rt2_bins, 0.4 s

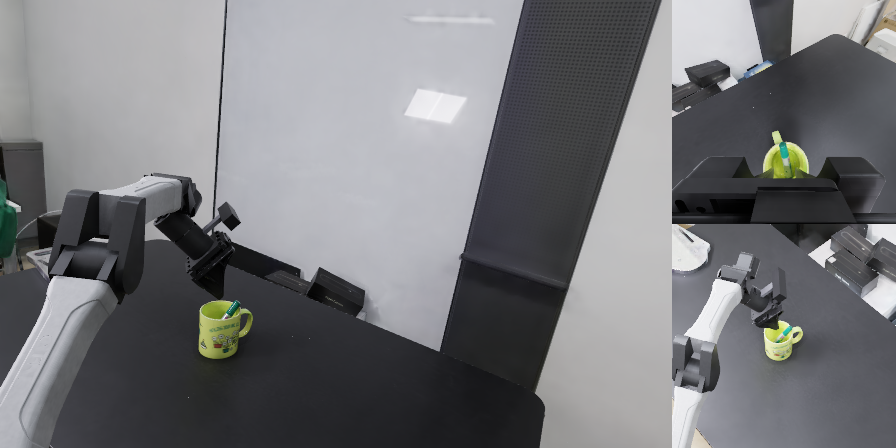R 511 197 141, 55 -45 -71, -64 -77 -1, 32. Camera -99 -365 559, 86 43 -28, 48 -87 14

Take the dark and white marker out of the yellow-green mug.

0 131 123 106 135 140 165 144
